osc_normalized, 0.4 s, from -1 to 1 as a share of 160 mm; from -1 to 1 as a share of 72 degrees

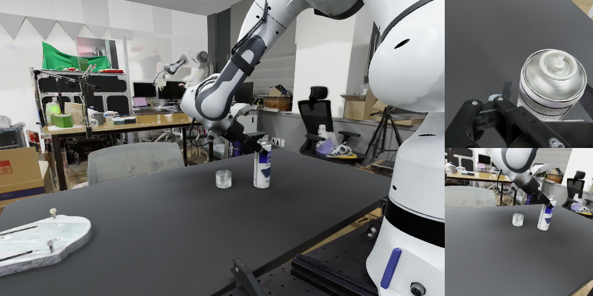R 535 -106 135, -26 -77 -58, -95 31 2, 75. Camera -125 439 358, 84 -48 -24, -49 -87 0

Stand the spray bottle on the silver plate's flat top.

[-0.003, 0.000, -0.002, -0.001, -0.002, 0.004, 0.55]
